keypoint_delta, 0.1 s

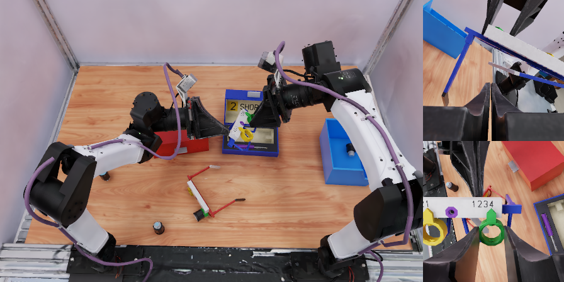R 96 650 471, -87 47 13, 31 33 89, 29. L 18 683 461, 100 -9 3, -4 -65 -76, 0. Camera 942, -2 85 53, 100 2 0

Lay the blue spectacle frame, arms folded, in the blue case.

R500500500503504511496496491 L493506536499497490500496491
